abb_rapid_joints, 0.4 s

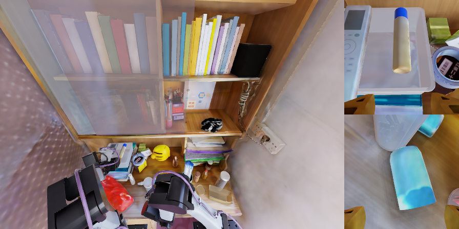R joints 75 132 35 35 34 25, 172 77 58, 64 23 -74, 57 -78 25, 61. L joints 36 84 31 11 29 22, 330 351 253, 81 -1 -59, 1 -100 3, 41. Camera -95 13 896, 82 -5 -57, -4 -100 2
T_ROB_R: MoveAbsJ [74.9,131.5,34.6,34.7,33.7,24.6], vmax, fine, tool0;
T_ROB_R: g_MoveTo 61.0;
T_ROB_L: MoveAbsJ [36.0,84.2,31.0,10.8,28.6,21.8], vmax, fine, tool0;
T_ROB_L: g_MoveTo 41.3;

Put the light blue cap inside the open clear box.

T_ROB_R: MoveAbsJ [74.4,133.4,33.9,39.1,34.9,23.4], vmax, fine, tool0;
T_ROB_R: g_MoveTo 61.7;
T_ROB_L: g_MoveTo 41.6;
